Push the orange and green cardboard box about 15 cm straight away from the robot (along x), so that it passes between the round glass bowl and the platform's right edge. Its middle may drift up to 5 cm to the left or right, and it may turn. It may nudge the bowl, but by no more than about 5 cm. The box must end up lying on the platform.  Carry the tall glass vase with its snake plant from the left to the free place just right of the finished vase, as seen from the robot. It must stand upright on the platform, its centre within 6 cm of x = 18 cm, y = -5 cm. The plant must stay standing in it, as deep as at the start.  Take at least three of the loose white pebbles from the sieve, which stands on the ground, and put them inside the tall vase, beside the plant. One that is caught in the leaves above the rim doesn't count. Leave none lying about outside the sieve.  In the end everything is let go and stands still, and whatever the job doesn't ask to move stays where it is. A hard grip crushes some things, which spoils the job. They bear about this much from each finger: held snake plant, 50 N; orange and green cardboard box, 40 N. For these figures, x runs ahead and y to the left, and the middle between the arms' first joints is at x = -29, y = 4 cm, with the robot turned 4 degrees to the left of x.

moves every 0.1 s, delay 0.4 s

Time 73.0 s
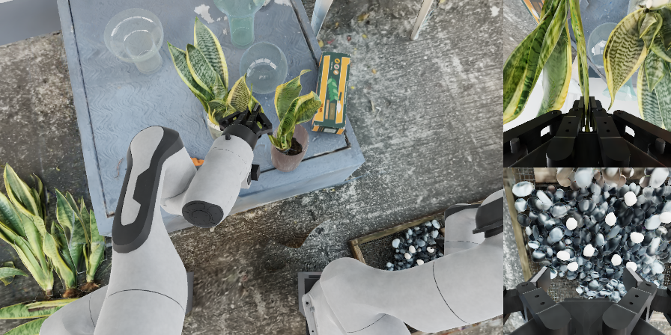C575 R657811249490599497528500404085e618647253 L500688337527549583404522518005e451622196

L502502500
L502502500
L502502500
L502502500
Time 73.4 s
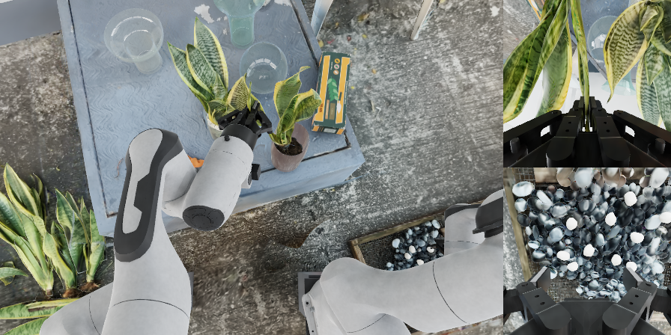C575 R657811249490599497528500404085e618647253 L500686337526547585404522517005e453624193

L502502500
L502502500
L502502500
L502502500
L503502498
L504503496
L505504493500501500495
L506504491
L505504492
L505503491
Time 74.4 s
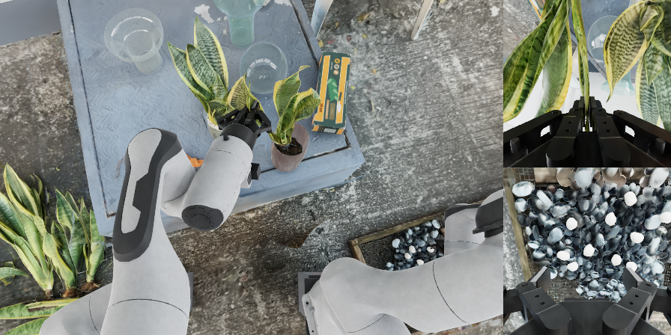C575 R657811249490599497528500404085e618647253 L500686337526547585404523516005e453623193

L505503491
L504503492
L503503493
L502503495
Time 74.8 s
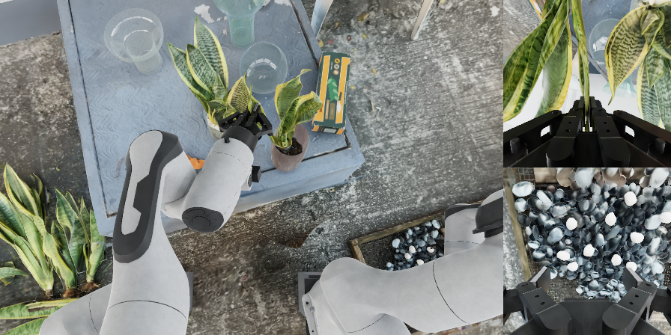C575 R657811249490599497528500404085e618647253 L500687336526547584404523517005e452623193

L502503496
L501502497
L500500498503499500495
L500499498503498500495
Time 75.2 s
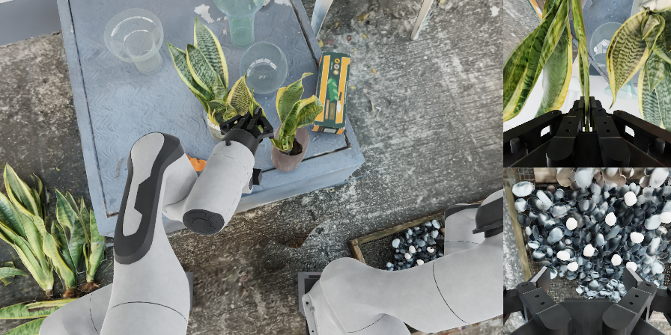C575 R657811249490599497528500404085e618647253 L501688335527548583404524518005e452623192

L499498499503498500495
L498498500503498501495
L498497500503498501495
L497497500503498501495
